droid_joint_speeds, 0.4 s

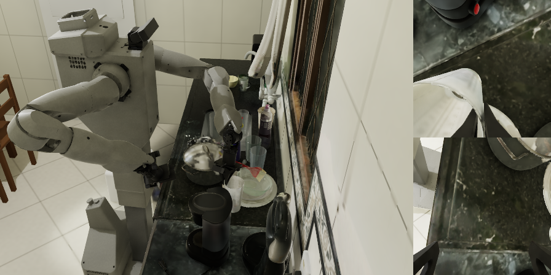R joints -34 -110 75 138 -12 4 26, 266 -304 197, 20 54 -82, 92 17 34, 89. L joints 76 5 -93 -78 19 44 59, 518 -259 183, -8 -30 -95, -93 37 -4, 6. Camera 646 -1518 1281, -14 81 -56, 99 16 0

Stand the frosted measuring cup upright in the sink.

[0.00, 0.00, 0.00, 0.00, 0.00, 0.00, 0.00, 0.00, 0.17, 0.23, 0.14, -0.39, 0.01, 0.21, 0.19, 1.00]
